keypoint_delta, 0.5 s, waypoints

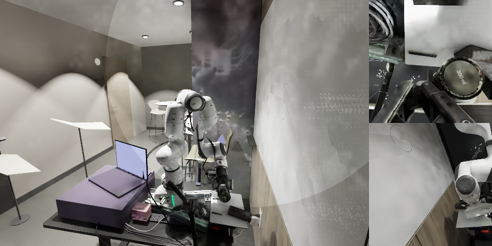R 239 673 985, -3 67 -74, 100 5 1, 62. Camera 798, 0 22 98, 100 0 0

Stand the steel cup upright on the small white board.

R516514524533481487454475482
